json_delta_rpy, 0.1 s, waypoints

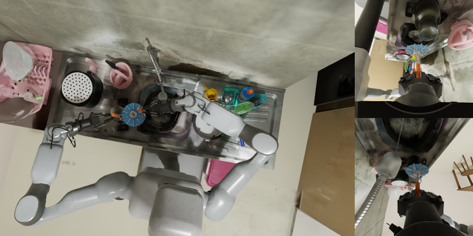R 362 213 313, -23 84 -50, -97 -26 0, 18. L 307 355 313, 47 -79 -39, 86 51 -1, 18. Camera 263 3 1490, 8 2 -100, 20 -98 0

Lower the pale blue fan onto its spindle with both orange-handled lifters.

{"right": {"position": {"x": 8.7, "y": -83.4, "z": -11.9}, "rotation": {"roll": 0.1, "pitch": 0.1, "yaw": 1.0}, "grip": 0.00}, "left": {"position": {"x": 12.5, "y": -81.5, "z": -12.3}, "rotation": {"roll": 0.0, "pitch": 0.2, "yaw": 1.0}, "grip": 0.05}}
